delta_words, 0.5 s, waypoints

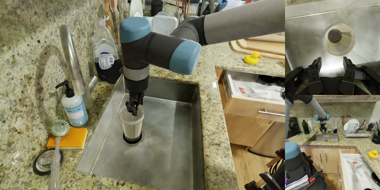R -7 442 418, 3 100 7, 33 -7 94, 48. Camera 673, 1 68 73, 100 -2 0

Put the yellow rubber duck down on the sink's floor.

R right 86 up 97 away 22 tipnear 4 cw 8 tipleft 2 open 17
